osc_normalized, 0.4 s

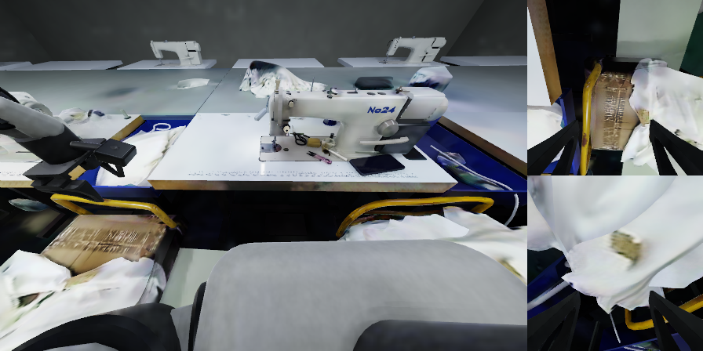R 117 -574 355, -2 -19 -98, 70 69 -15, 68. L 280 409 423, 1 -1 -100, -100 -1 -1, 69. Base. Camera 63 59 675, 69 0 -73, -2 -100 -1

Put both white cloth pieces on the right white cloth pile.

[0.128, 0.198, 0.157, 0.085, -0.045, -0.117, -0.55, 0.000, 0.000, 0.000, 0.000, 0.000, 0.000, -0.55, 0.000, 0.000, 0.000]
